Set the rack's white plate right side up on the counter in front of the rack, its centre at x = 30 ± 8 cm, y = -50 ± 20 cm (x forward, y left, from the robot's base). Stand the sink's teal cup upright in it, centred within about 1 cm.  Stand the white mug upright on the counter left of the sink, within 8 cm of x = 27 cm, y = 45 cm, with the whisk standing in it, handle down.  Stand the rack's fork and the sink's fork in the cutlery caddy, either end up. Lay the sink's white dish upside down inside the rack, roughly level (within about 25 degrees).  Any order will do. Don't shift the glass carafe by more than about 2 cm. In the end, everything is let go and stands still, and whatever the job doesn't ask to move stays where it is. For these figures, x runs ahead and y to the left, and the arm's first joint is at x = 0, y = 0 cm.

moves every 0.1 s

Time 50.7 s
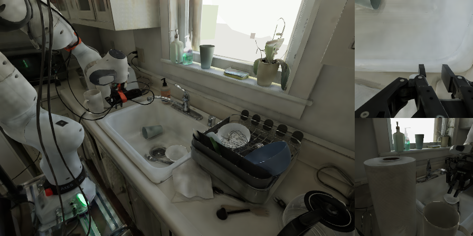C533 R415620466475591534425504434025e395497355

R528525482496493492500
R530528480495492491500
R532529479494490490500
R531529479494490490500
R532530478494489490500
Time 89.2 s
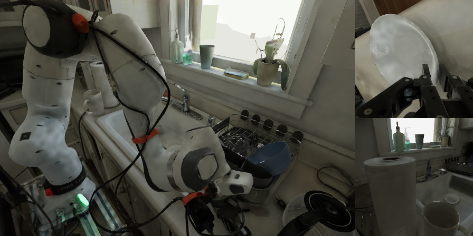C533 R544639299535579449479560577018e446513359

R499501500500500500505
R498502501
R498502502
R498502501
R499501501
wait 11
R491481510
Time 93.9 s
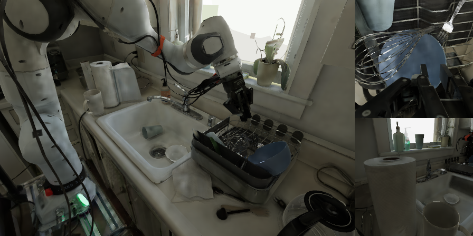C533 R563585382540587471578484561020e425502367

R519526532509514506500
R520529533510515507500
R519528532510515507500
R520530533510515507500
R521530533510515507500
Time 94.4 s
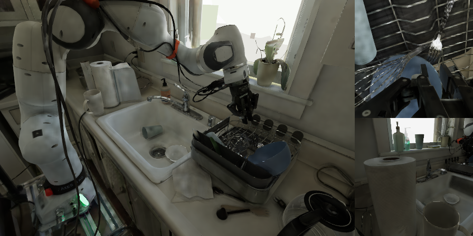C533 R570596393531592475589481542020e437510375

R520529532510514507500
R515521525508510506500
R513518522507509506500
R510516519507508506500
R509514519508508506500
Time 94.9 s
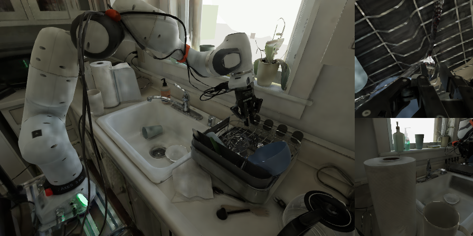C533 R576603400526594478594481529020e445517380

R507513518507506506500
R506512516507505506500
R504510515506505505500
R503509514506504505500
R502509514506504505500
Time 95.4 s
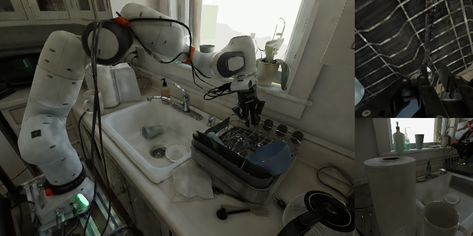C533 R579607403523595480596481523020e449521382

R502509514506504505500
R501508513506503505500
R500506511505502505500
R498505509505501505500
R497503508504501505500
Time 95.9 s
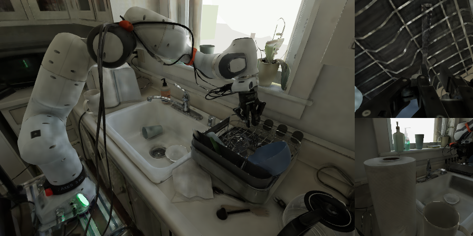C533 R580608404522596481596481520020e451523383

R496503508504501505500
R496502508504501505500
R498502507504500504500
R499501504502499502500
hold
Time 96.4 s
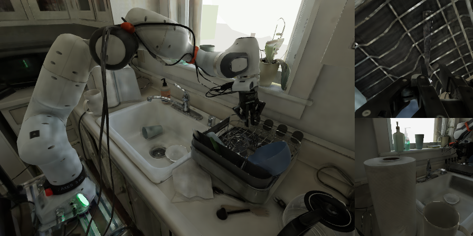C533 R579609406519597484597484517020e453524383

hold
hold
hold
hold
hold
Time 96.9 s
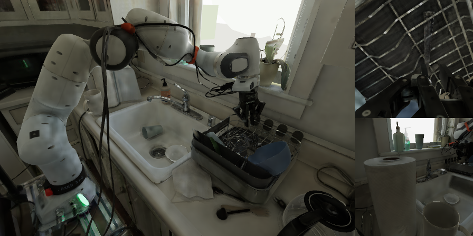C533 R579609406518597484597485519020e453525383

R502510498
R504519498
R506528496
R509534496
R511535496
R511535496
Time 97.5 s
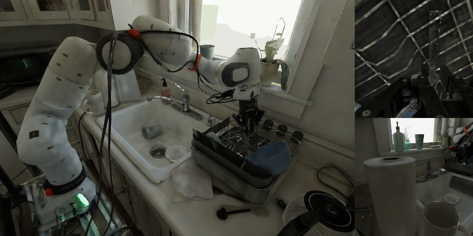C533 R580619405516597483597487519020e456528384

R510529497
R509523498
R507516500
R507512500
R506509501
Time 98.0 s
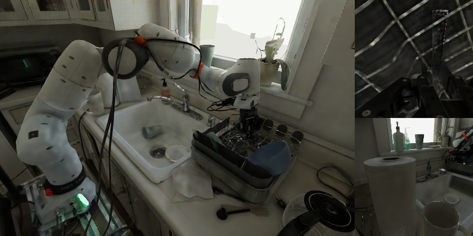C533 R582627403516597483597487519020e458531384

R506508501
R505507501
R505507500
R505507500
R505506500
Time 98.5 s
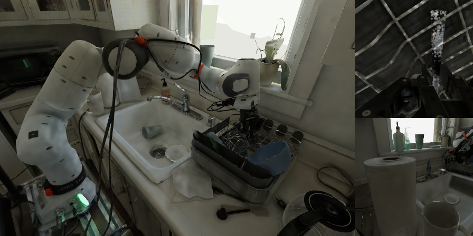C533 R582627403517597483597487519020e458532384

R505506500
R505506500
R503506500501500499480
R501504500501500499480
R500500501501500499483
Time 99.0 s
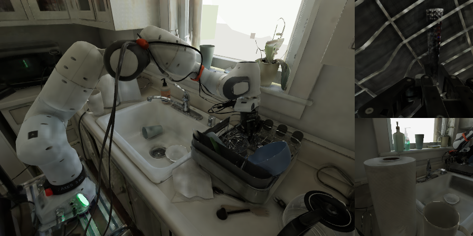C533 R584629403518597484597485519012e459533384

R499498501500500500488
R498498501500500500488
R498498501500500500488
R498498501
R498498501
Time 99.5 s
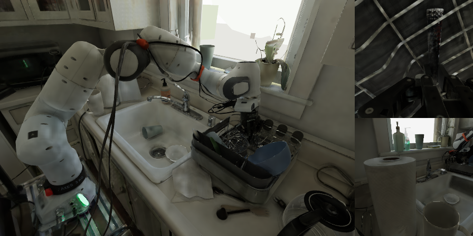C533 R584629403518597484597485519012e459533384

R498498500
R498498500
R500496499497495500490
R502494498494491499490
R504492497491487498490
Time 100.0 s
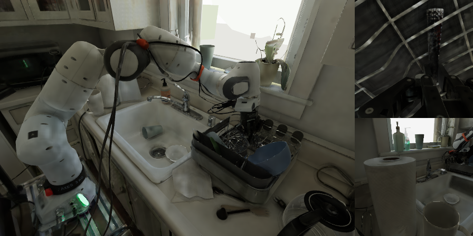C533 R584629404519597484596485522012e459533384

R506490495489486497490
R508487492488485496490
R510484488487485496490
R511481485486485495490
R512479483486486495490
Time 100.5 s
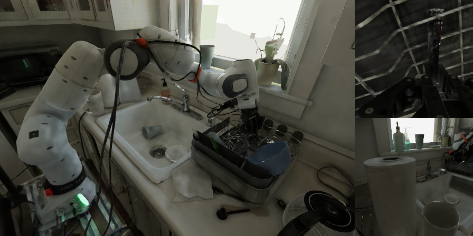C533 R587626403527594477589485542012e458532385

R511474484487487495490
R509469484489488496490
R506455485493492497490
R504443485496495499490
R502433485498498500490
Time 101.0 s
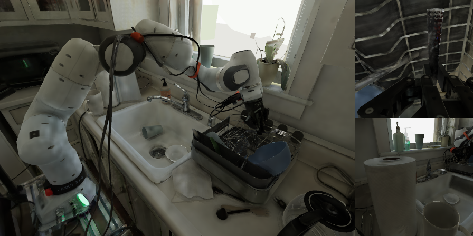C533 R591616401533591474583484553012e457530384

R501429484499499502490
R500449487
R500471492
R499491496
hold
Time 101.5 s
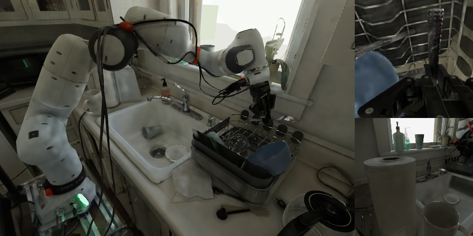C533 R591598397534591475582484554012e453524381

R500501498
R500501497
R502500497
R503499499
R504499500
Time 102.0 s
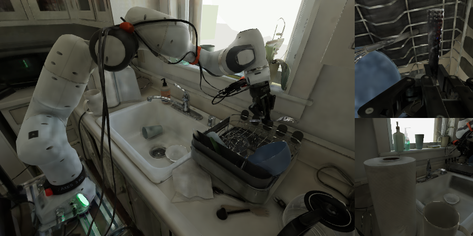C533 R591598397532591474583486554012e454525381

R503499501
R502500501
hold
hold
hold
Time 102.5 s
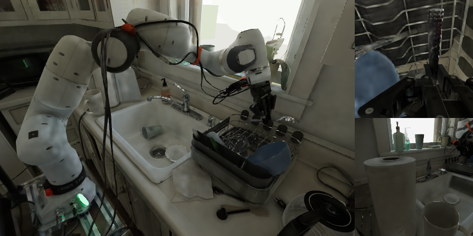C533 R592598397532591474583486554012e455526381

hold
R494490496508503501490
R489481492516505501490
R484472488522506501490
R479465484525506501490
R473464485527507501490
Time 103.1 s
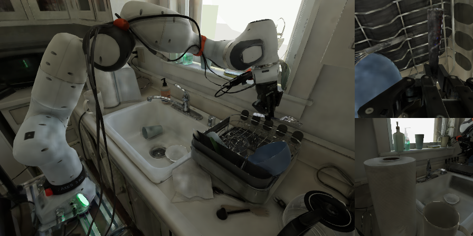C533 R591591394529595492587477544012e453522375

R469466487527507501490
R468468488527507501490
R468471488526507501490
R468473487526507501490
R468474485525508502490
